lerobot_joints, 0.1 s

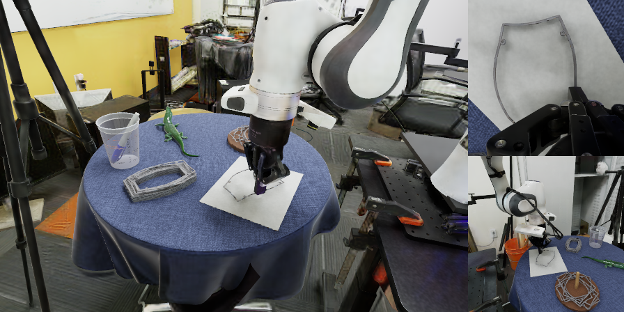R joints 10 20 2 -147 -5 167 -25, 433 97 31, 1 0 -100, -64 77 -1, 2. Camera 413 556 378, 15 -84 -52, -98 -21 6
{"j1.pos": 9.9, "j2.pos": 19.6, "j3.pos": 1.7, "j4.pos": -147.3, "j5.pos": -5.0, "j6.pos": 167.1, "j7.pos": -24.8, "grip.pos": 2}

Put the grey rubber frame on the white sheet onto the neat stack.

{"j1.pos": 8.8, "j2.pos": 15.9, "j3.pos": 3.4, "j4.pos": -139.4, "j5.pos": -3.0, "j6.pos": 154.9, "j7.pos": -26.3, "grip.pos": 0}
